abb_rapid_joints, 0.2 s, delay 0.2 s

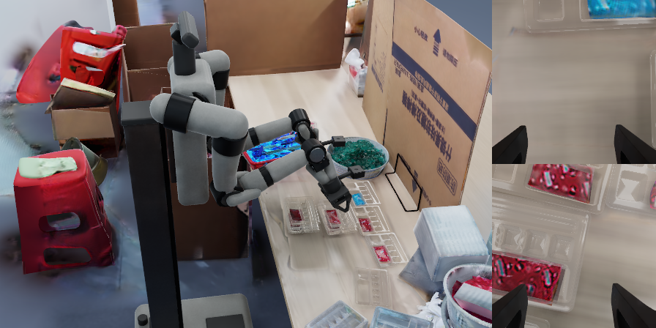R joints 14 -8 -19 -119 -26 85 -11, 505 -66 134, 44 8 -89, 18 -98 0, 51. L joints 12 -3 -6 -119 -22 82 -16, 511 164 111, 43 -2 -90, -5 -100 0, 51. Torso joints 709. Base. Camera -23 -1448 1283, 13 82 -56, 99 -15 0
T_ROB_R: MoveAbsJ [13.9,-8.5,-19.2,-119.0,-26.4,85.1,-10.8], vmax, fine, tool0;
T_ROB_R: g_MoveTo 50.8;
T_ROB_L: MoveAbsJ [12.1,-2.8,-5.6,-118.6,-22.1,82.2,-15.6], vmax, fine, tool0;
T_ROB_L: g_MoveTo 51.4;
Set_torso [709.2];
Set_base [0.0,0.0,0.0];

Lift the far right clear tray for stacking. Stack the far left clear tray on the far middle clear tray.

T_ROB_R: MoveAbsJ [13.9,-8.5,-19.3,-119.0,-26.4,85.1,-10.8], vmax, fine, tool0;
T_ROB_R: g_MoveTo 51.6;
T_ROB_L: g_MoveTo 52.4;
Set_base [15.8,-1.6,0.0];
